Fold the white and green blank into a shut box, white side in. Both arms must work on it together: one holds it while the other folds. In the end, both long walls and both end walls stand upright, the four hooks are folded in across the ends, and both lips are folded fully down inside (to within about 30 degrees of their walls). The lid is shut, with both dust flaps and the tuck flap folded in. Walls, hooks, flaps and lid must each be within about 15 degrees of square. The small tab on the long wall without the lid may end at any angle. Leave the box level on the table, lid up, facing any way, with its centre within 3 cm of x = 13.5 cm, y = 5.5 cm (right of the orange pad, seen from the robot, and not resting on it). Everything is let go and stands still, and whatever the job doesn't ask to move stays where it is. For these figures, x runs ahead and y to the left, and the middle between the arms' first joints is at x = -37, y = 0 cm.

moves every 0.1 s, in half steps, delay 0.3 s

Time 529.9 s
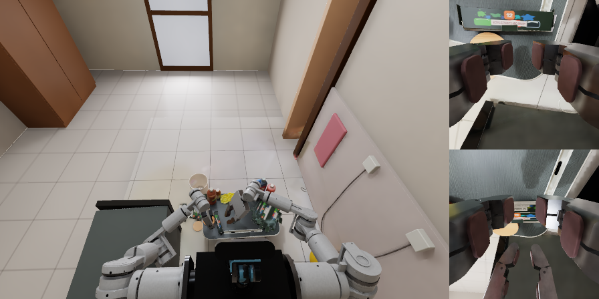C549 R518862391465593489524498403042e618751348 L488864381519598496527491404038e415776326

R505498504
R505498504500500504500e507516490
R503498503e505518487
R501498503498502504500
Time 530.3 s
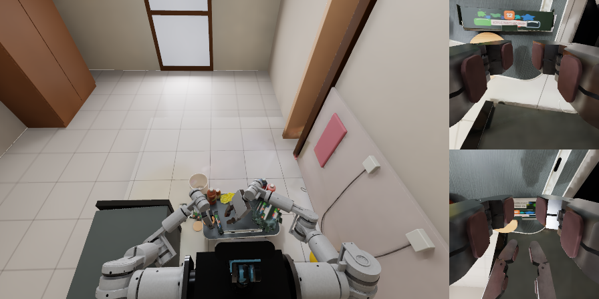C549 R518861390462592488525497403042e619753347 L488864381519598496527491404038e415776326

R501498503
R503496503498500504500
R503498503
R503498503498500504500
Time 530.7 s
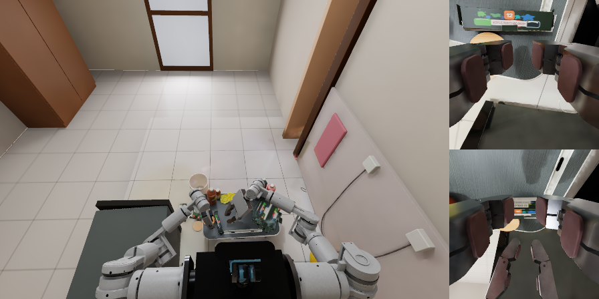C549 R518860391459590488525498403042e620755346 L488864381519598496527491404038e415776326

R504498502e502512490
R505498504500500504500e502514490
hold
R502498501
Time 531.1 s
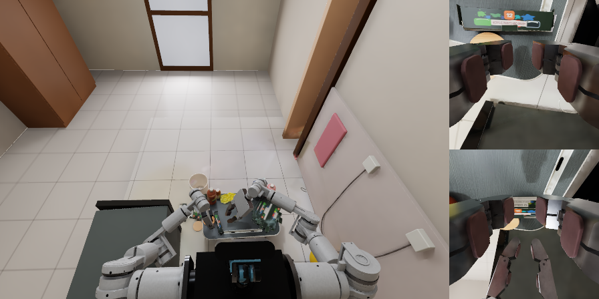C549 R519860392457589487525498403042e621755346 L488864381519598496527491404038e415776326

hold
hold
hold
hold
